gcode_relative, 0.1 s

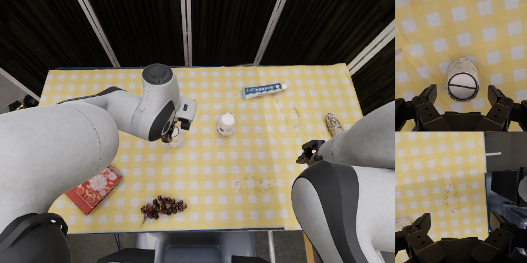R 325 -257 309, -4 1 -100, -100 0 4, 85. L 520 105 105, -1 0 -100, -99 14 1, 75. Camera 220 -5 853, 37 2 -93, 7 -100 0

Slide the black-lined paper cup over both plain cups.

T2 G91 G1 X-0.3 Y-0.1 Z-2.5 A0.0 B0.0 C0.0 S75.2
